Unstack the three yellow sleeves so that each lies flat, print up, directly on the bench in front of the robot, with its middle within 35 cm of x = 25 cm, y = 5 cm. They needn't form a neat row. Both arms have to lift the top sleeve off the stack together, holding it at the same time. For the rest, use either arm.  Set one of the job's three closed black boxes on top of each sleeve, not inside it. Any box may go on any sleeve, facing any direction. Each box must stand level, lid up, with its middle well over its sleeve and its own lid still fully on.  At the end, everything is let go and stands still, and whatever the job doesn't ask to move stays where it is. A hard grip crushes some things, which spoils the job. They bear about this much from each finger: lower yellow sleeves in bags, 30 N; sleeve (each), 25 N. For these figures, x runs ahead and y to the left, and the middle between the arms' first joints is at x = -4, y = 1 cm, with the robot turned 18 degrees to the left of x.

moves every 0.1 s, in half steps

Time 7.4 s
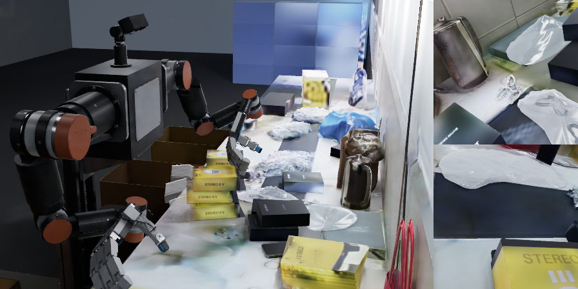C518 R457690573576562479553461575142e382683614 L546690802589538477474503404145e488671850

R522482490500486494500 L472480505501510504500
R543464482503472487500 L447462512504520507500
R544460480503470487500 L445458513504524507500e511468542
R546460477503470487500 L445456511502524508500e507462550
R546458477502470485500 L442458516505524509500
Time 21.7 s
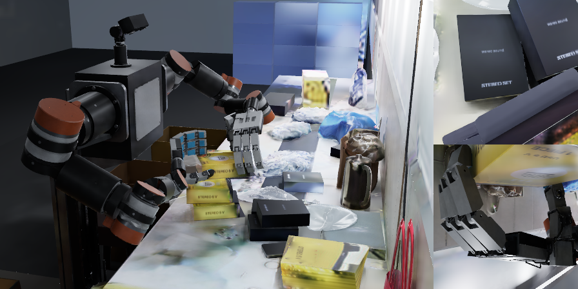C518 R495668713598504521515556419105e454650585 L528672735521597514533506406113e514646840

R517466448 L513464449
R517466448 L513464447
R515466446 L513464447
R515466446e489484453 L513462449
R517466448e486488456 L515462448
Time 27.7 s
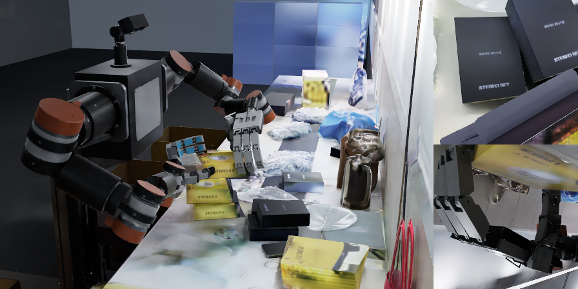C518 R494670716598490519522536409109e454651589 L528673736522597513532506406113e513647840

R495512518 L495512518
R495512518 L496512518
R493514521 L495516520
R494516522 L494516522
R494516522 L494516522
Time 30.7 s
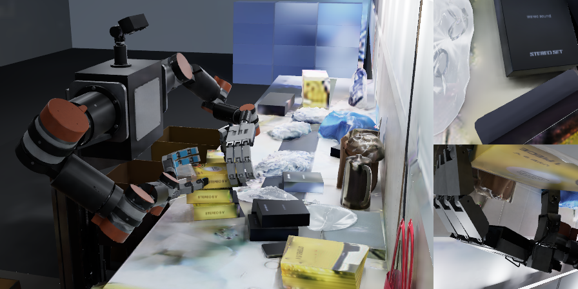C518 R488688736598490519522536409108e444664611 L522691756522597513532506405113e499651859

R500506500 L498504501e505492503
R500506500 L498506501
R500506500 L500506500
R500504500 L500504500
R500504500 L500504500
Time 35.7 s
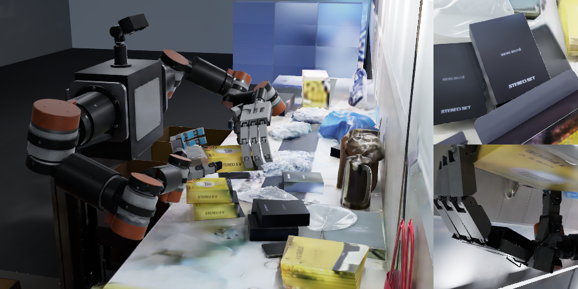C518 R500656694597490520522536409137e455637569 L533659716522597513531506405113e522636820

R500500500500500500505
hold
hold
hold
R489484489510500497500
R480466479522500496500
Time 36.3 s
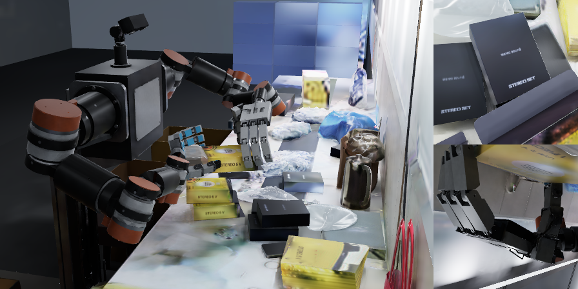C518 R498653693597487519523541412139e452641567 L533659716522597513531506405113e522636820

R479466475526500497500
R479466475526500497500
R488460449525500501500
R498454422524500506500
R499452413524502506500e432528456
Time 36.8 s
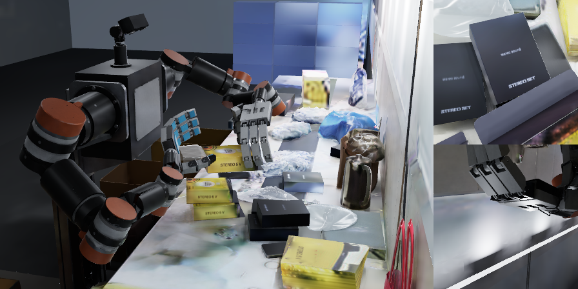C518 R494643681597483516524560423139e439651558 L533659716522597513531506405113e522636820

R499450413524502504500e432530464
R503474449513502501500
R503498489
hold
hold
R510502483499504496500e492500494
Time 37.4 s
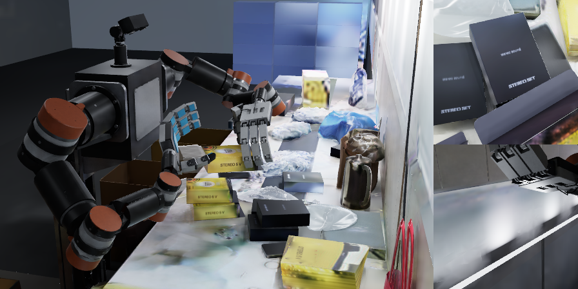C518 R495636669597482513522567429139e428655553 L533659716522597513531506405113e522636820

R537508436494514485500e471502479
R562522376486524471500e445500463
R570542322475532461500e420496449
R556564278460536461500e402488444
R529584248448534468500e388478445
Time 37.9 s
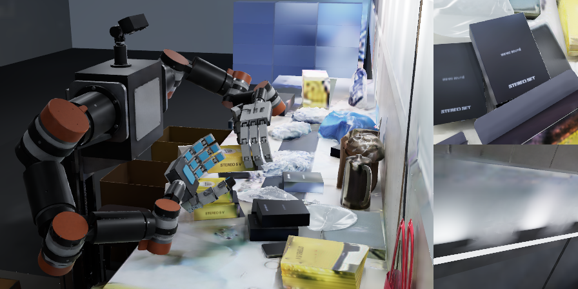C518 R508648624588452498519539410140e410652542 L533659716522597513531506405113e522636820

R494598232440528479500e385466450
R457598234437524490500e389456457
R430586254442520501500e398452467
R415566291453514509500e415452477
R420544343465510509500e438460486
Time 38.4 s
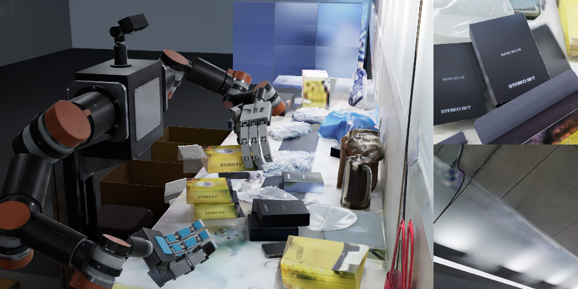C518 R493670560586450511505487401140e384642532 L533659716522597513531506405113e522636820

R450522408479508508500e463476493
R483508467493504504500e487490497
R497500497
hold
hold
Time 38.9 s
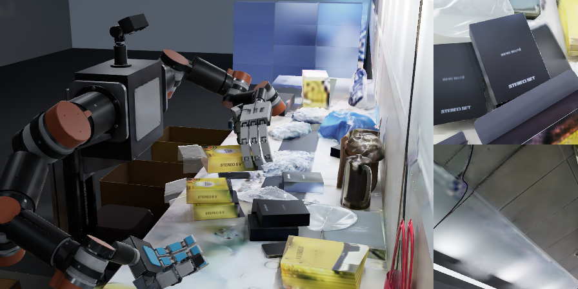C518 R488672553587453512503481402140e380639532 L533659716522597513531506405113e521637820

hold
L495504495e498506501
L480518479494500500500e491524498
L460532461484502500500e479548497
L438542448478504502500e467568494
L422544440474502503500e454582492
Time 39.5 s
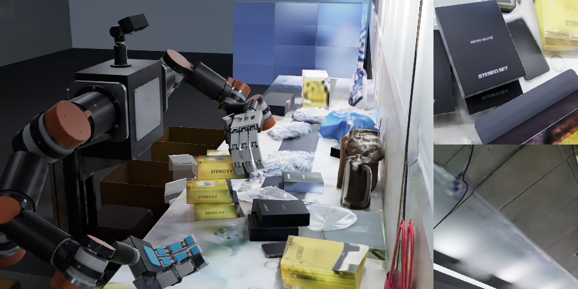C518 R488672553587453512503481402140e380639532 L525665707523597502530494405114e517646819

L409540440471496506500e440590493
L404530445470490510500e427592497
L406520453470486512500e416588496
L413510463473482514500e408582498
L423504477477478516500e402572499
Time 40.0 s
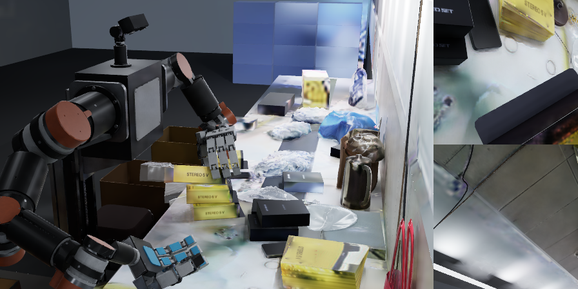C518 R488672553587453512503481402140e380639532 L502671693519595476542470414114e496670818

L439502489484476519500e403560501
L452502498489478520500e412546503
L466502505492480515500e424532504
L473502507495486514500e443522503
L485502504498492509500e468510503
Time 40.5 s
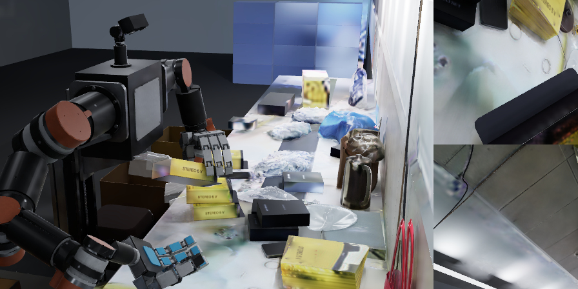C518 R488672553587453512503481402140e380639532 L490672692511594469563469429114e474681819

L496502501e490504501
hold
hold
hold
hold
L498510501502496501500e494502502
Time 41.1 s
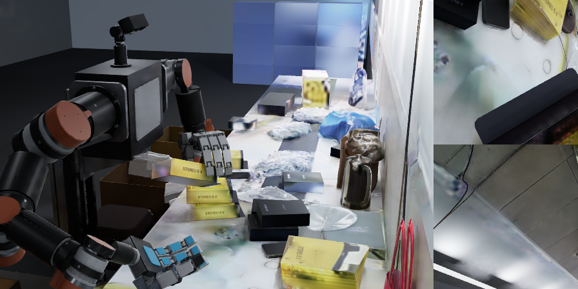C518 R488672553587453512503481402140e380639532 L490672692510595469565470430114e471682819

L495540505509488504500e474506503
L487574512519482507500e452512505
L477598523525474508500e432512508
L460608536529470509500e411512509
L453610550533468508500e399506509
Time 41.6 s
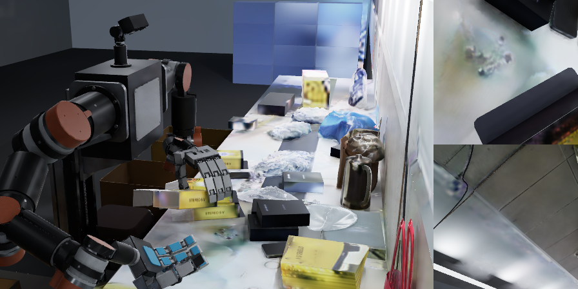C518 R488672553587453512503481402140e380639532 L485696699510599494581488443114e455684820

L438596560534468510500e394498508
L435578567533468506500e398492507
L435556565528472505500e407486508
L441538559524478504500e421482507
L452520546517484502500e441484505
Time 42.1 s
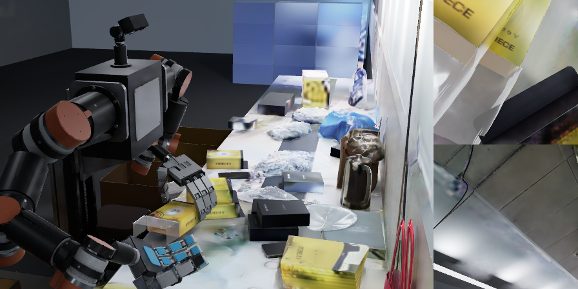C518 R488672553587453512503481402140e380639532 L469712717504597523594504466114e431682822

L470510529511490501500e466490503
L488504509e488496501
hold
hold
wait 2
L501512498
